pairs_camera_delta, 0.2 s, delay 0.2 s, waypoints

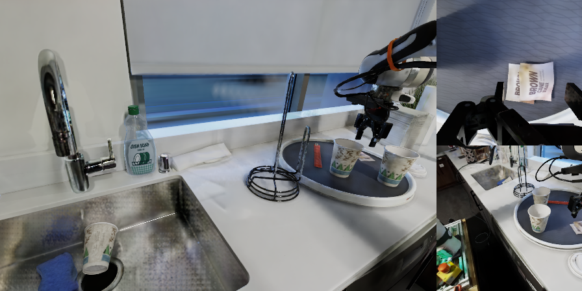R 577 -14 832, -11 92 39, -12 -40 91, 67. Camera 392, 5 -91 -41

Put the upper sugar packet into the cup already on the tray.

position x=-2 y=-2 z=+10 rotation rx=+1.4 ry=+1.5 rz=-3.3 grip=+1
